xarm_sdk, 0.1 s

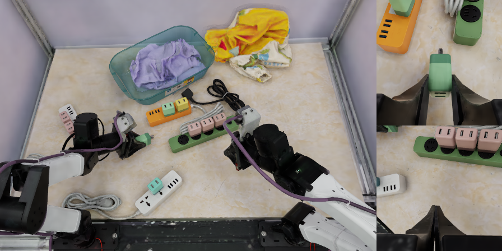R 200 -118 154, 62 59 -52, 55 -80 -26, 0. L 286 152 64, 46 -79 -40, -86 -51 2, 26. Camera -171 -41 951, 50 4 -87, 0 -100 -5
right.set_servo_cartesian([199.6, -117.8, 154.5, -153.6, -54.5, 12.5])
right.set_gripper_position(0)
left.set_servo_cartesian([286.0, 151.7, 64.2, 177.2, -66.6, -57.0])
left.set_gripper_position(257)

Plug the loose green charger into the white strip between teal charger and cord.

right.set_servo_cartesian([199.6, -117.8, 154.7, -153.6, -54.6, 12.5])
left.set_servo_cartesian([269.3, 153.0, 82.5, 179.0, -53.5, -56.6])
left.set_gripper_position(0)
